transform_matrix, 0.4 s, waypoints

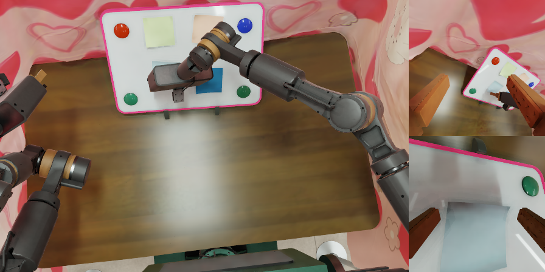R 527 82 115, 13 30 -94, -12 95 29, 72. L 480 346 372, 73 -19 -65, 21 -84 49, 53. Camera 199 24 1132, 17 -2 -98, -11 -99 0
right matrix: -0.984 -0.120 0.133 0.527 -0.075 0.950 0.303 0.082 -0.162 0.288 -0.944 0.115; gripper: 0.072
left matrix: 0.645 0.213 0.734 0.480 0.499 -0.845 -0.193 0.346 0.579 0.491 -0.651 0.372; gripper: 0.053

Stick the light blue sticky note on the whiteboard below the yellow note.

right matrix: -0.984 -0.116 0.139 0.513 -0.068 0.949 0.307 0.084 -0.167 0.292 -0.942 0.133
left matrix: 0.644 0.211 0.735 0.480 0.498 -0.845 -0.194 0.345 0.580 0.492 -0.650 0.372; gripper: 0.052
